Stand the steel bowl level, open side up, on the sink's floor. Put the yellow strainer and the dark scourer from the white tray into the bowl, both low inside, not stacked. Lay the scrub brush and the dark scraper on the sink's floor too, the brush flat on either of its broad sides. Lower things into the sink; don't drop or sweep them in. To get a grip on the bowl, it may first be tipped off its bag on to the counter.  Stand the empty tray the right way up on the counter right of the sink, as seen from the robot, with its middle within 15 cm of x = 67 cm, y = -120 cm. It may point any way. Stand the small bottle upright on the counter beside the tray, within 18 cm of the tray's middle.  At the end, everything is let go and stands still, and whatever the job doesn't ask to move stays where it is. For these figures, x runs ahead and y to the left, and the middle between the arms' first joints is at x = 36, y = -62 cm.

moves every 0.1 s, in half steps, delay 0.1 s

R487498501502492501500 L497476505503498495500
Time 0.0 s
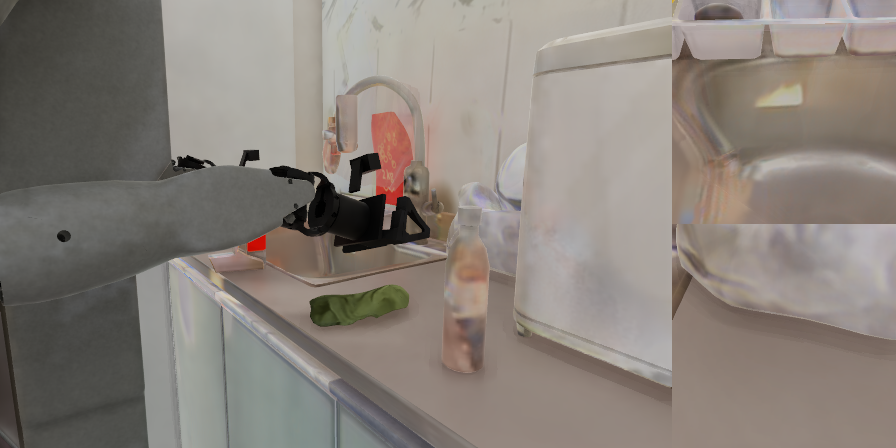C511 R529541429579535550560473424089e401529332 L463541532579536550554499416089e333532440

R475502503502486504500 L490454512507494493500
R466500502504480505500 L489432514510492488500
R463504498504478505500 L486426517511490486500
R462502499504476505500 L486428515510490488500e493496500
R475504498502486504500 L488452511507492493500e488498507
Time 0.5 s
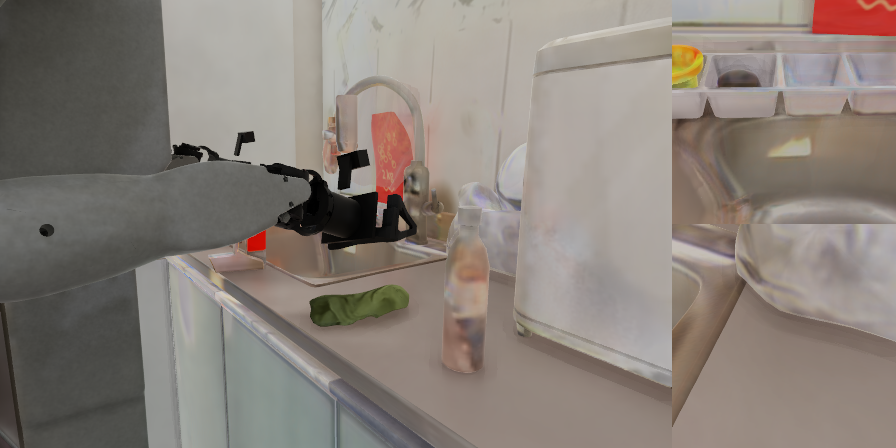C511 R521539430568535565573478435089e402526324 L461526535579524556558500419089e333532439

R474504500502486504500 L489450510507494490500
R467502503504480505500 L487438513509494489500
R460500503504476505500 L486430515510492488500
R474504495501486503500 L489446514507492490500
R475502498502486504500 L489450514505494492495e496502514
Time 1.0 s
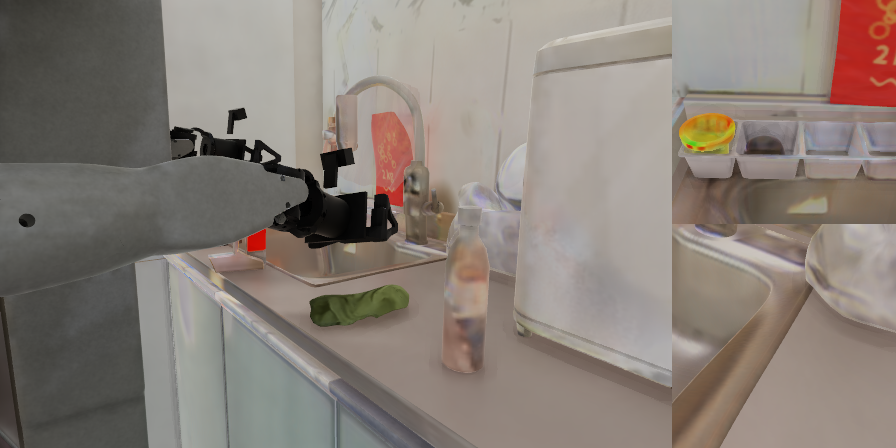C511 R514539431556534576583481447089e404521315 L459511536578513561561500421089e332531440

R467502503504480505500 L487440516507494490495e494502520
R461500501504476505500 L486426517510496488500
R476504496501486503500 L490442512508498491500
R475502498502486504500 L490446512507498490491
R467502503504480505500 L489438514505498489491
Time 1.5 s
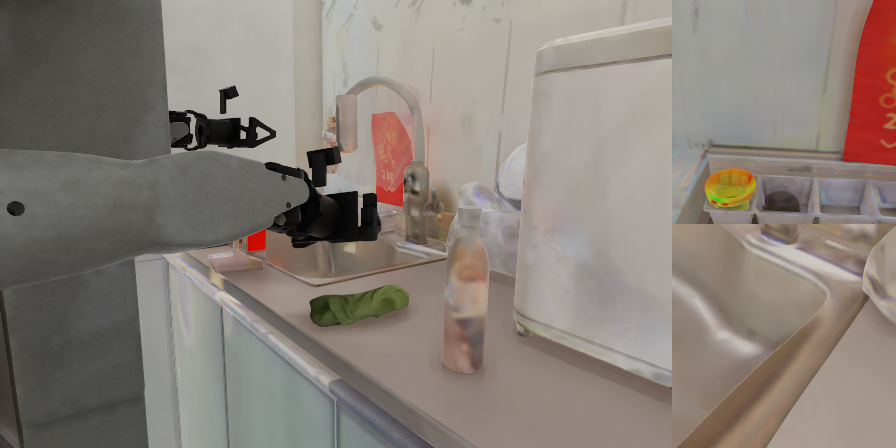C511 R507538432543533584590485460089e407517309 L457499538577504563563499423082e332532443

R460502503506476506500 L485426519506498487495
R478504497502486504500 L491442511507500490500e506506520
R478504497502486504500 L492446512505502492489e504506524
R468502501502482504500 L489438514507502490489
R463504502504478505500 L485424519508500488494
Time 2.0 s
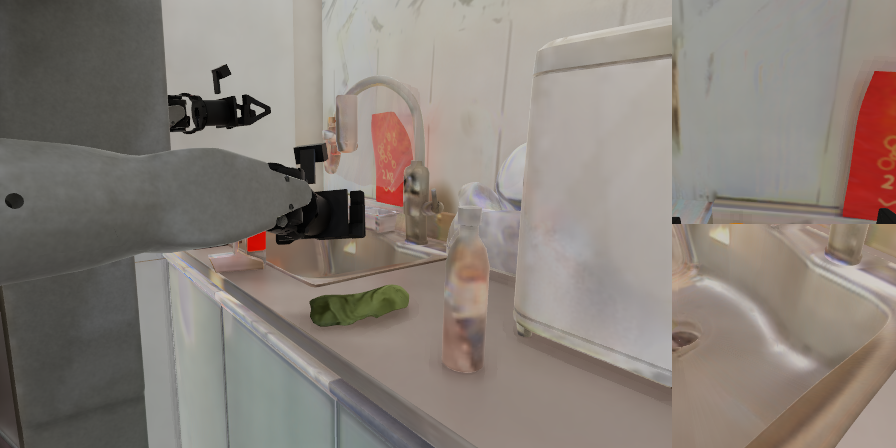C511 R499536433527530592596489476089e410514304 L454485541577494563563496423066e334533446

R477506499502486504500 L491442511505500489500
R478506497502486504500 L492446512504502491490
R469504499503480507500 L490438512505502489490
R464504500503476507500 L486426517508500488494
R479506499501486503500 L493442510507502490500
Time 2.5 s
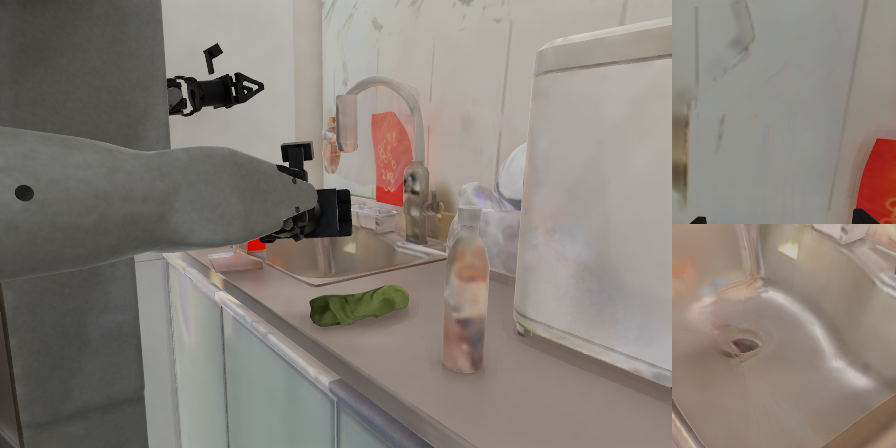C511 R491535433509527596600493493089e415511300 L452470544577484562562493422052e338536451

R479504499502486504500 L492446512505502492489
R470502502504482505500 L489438514504502491489
R465504503504478505500e519498496 L486424517508500488494
R480504501503486502500 L492440509507500490500
R482502502502486504500 L492446509505502492490
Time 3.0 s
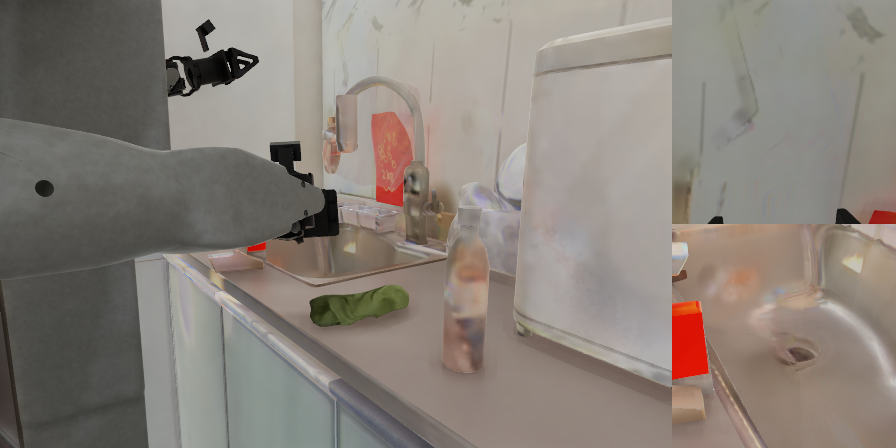C511 R483535434492524597599495510089e420509297 L449454547576474560560492420040e345538459

R476502501504484505500 L490446512504502491490
R477502502502484504500 L489444514505500492494
R484504502502488504500 L492450509505500492500
R486504503501490503500 L493462507504500493500
R487502501503490502500 L496480507
